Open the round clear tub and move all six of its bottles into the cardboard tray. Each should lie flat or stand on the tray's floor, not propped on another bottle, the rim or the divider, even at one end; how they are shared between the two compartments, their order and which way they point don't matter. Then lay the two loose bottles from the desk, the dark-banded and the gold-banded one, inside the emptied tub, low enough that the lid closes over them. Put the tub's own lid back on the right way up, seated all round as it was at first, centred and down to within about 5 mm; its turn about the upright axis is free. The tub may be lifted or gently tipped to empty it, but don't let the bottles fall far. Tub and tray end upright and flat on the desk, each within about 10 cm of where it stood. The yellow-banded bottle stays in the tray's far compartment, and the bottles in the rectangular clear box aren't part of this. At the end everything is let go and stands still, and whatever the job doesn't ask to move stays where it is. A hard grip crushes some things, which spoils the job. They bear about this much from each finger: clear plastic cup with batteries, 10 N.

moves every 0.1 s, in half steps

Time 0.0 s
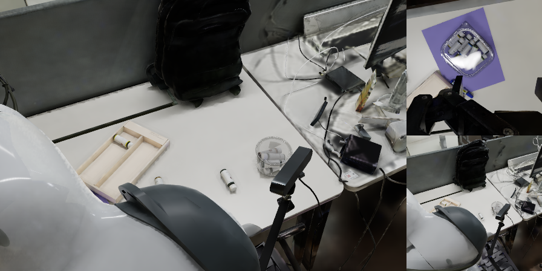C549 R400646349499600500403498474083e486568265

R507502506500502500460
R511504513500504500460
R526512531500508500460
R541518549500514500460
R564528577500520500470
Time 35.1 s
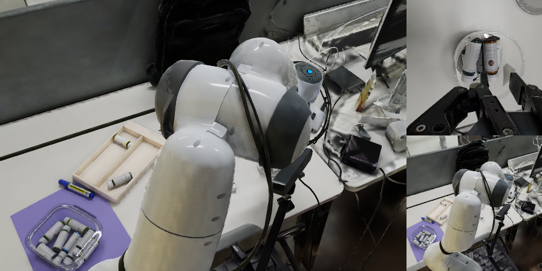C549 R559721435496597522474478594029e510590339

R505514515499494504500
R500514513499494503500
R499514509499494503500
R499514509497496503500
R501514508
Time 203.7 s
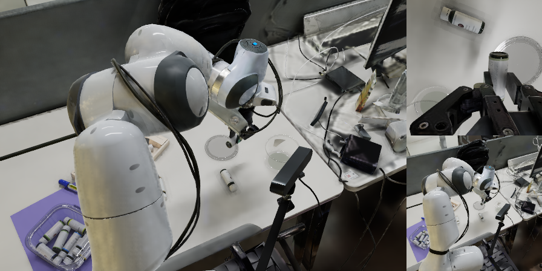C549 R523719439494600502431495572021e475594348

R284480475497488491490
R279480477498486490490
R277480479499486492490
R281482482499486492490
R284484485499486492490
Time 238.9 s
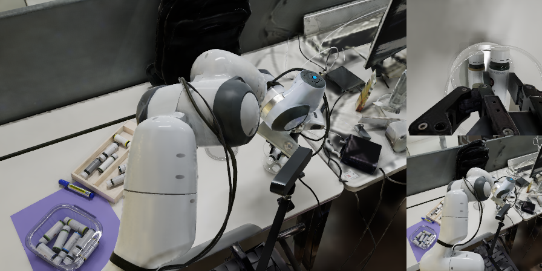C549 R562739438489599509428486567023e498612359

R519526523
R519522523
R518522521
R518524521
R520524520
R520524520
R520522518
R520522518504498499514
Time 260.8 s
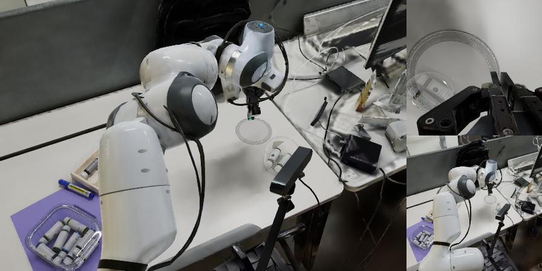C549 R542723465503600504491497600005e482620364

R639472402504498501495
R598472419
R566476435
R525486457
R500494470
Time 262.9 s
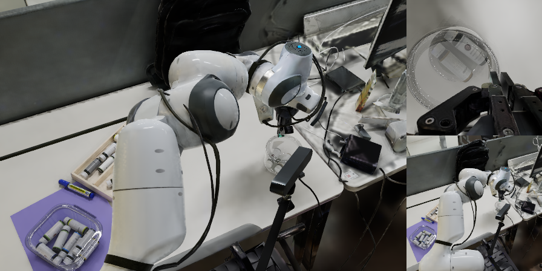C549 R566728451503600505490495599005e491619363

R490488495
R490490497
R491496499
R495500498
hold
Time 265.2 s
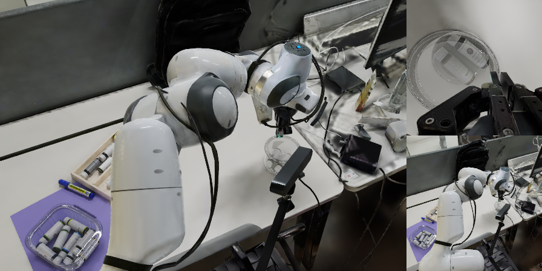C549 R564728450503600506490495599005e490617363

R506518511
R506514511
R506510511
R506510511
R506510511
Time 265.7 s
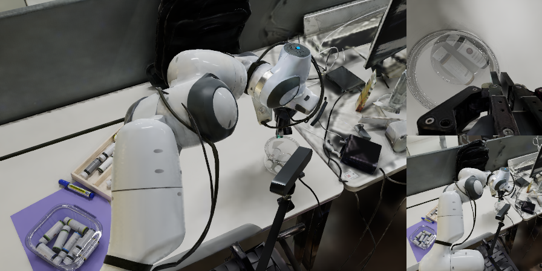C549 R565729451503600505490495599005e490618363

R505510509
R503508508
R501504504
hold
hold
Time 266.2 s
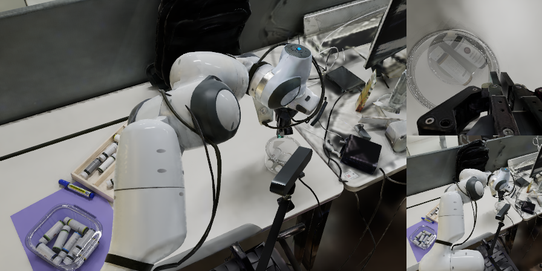C549 R565730452503600506490494599005e492620363

hold
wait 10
R497500499500500500514
R497500499500500500510
R497500499500500500510
hold
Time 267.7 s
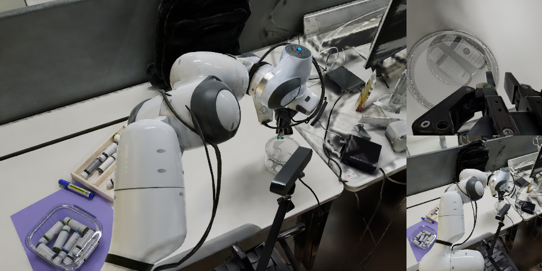C549 R565730452503600506490494599016e492620364

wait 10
R499496496
R499494496
R499486496
R498478494
R498458494499500498521
R501436496500500500521
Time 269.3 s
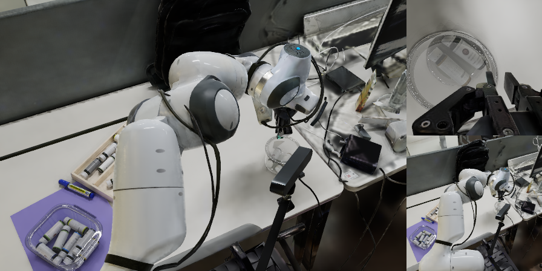C549 R565729453503600506490494599022e491619363

R502412495500500500520
R502394493501502502508
R501398491
R500410487
R500436483
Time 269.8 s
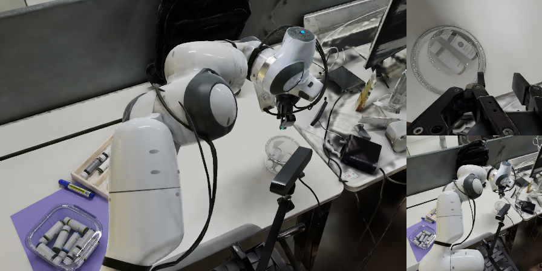C549 R565717454502600508490492599036e490614362

R501458480
R501472480
R504478482
R505476483
R502476487
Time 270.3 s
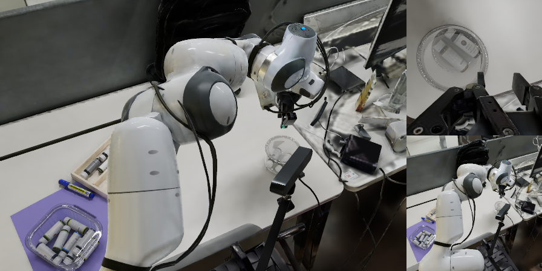C549 R565715453503600507490494599036e490612361

R498478490
R498486494
R499494496
hold
R501506502
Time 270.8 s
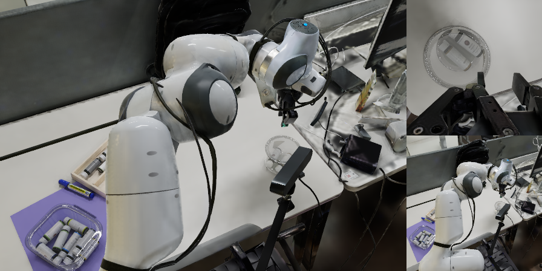C549 R565712451502600507491494599036e490610360

R501506504
R502504506
R504504505
R504504505
R504504505
R504504505
R504504505
R504504505
R504504505
R504504505
R504504505
R504504505
R504502505
R504500505
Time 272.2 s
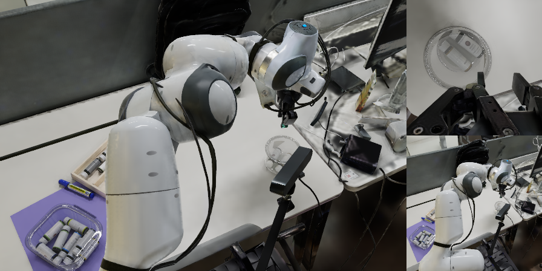C549 R565713451503600506490494599036e489610360

R502500506
R501498504
R503498503
hold
hold
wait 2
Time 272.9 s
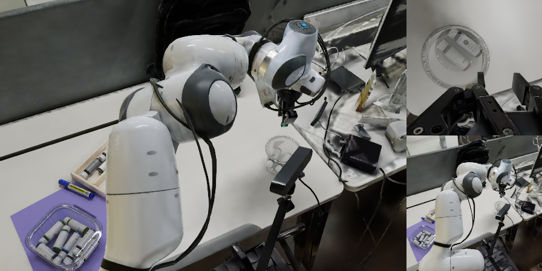C549 R565713452503600507490494599036e489610360

hold
hold
hold
hold
hold
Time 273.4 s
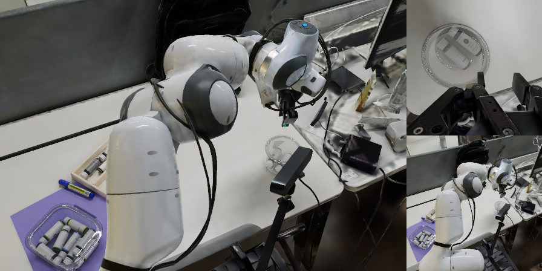C549 R566713452503600507490494599036e490611360

hold
hold
hold
hold
hold
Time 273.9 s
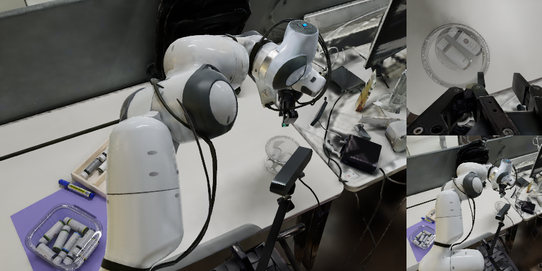C549 R566713452503600507490494599036e490611360

hold
hold
hold
hold
hold
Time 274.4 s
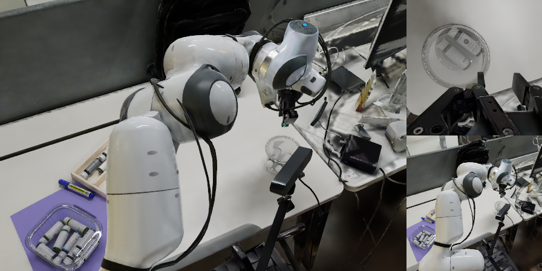C549 R565713452503600507490494599036e490611360

done
